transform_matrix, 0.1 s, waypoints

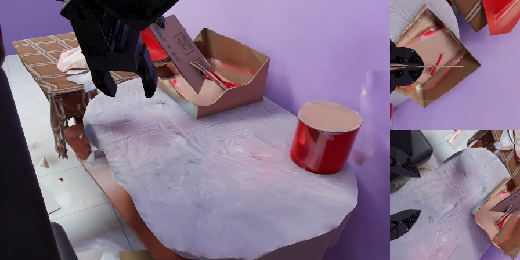R 235 -87 201, 33 38 -86, 77 -64 1, 60. L 510 290 206, 73 -23 -65, 38 -65 66, 3. Camera -3 -659 484, 48 71 -52, 83 -56 0
right matrix: 0.552 0.766 0.329 0.235 0.665 -0.642 0.381 -0.087 0.503 0.009 -0.864 0.201; gripper: 0.060
left matrix: 0.569 0.380 0.729 0.510 0.725 -0.650 -0.228 0.290 0.387 0.659 -0.645 0.206; gripper: 0.003

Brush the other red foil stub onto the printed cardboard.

right matrix: 0.552 0.766 0.330 0.234 0.665 -0.643 0.380 -0.087 0.503 0.009 -0.864 0.201
left matrix: 0.580 0.397 0.712 0.500 0.710 -0.674 -0.203 0.317 0.400 0.623 -0.673 0.209; gripper: 0.000
